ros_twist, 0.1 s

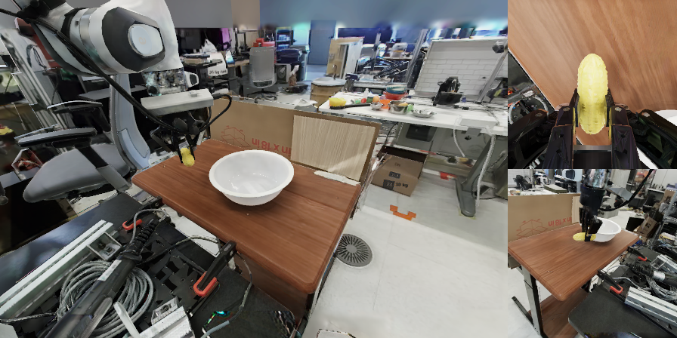R 455 123 84, 2 -1 -100, 90 -43 2, 27. Camera 191 -332 349, 65 54 -54, 62 -79 -4

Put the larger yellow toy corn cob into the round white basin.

twist: {linear: {x: 0.093, y: -0.235, z: 0.041}, angular: {x: 0.00, y: 0.00, z: 0.00}}
gripper: {position: 0.000}
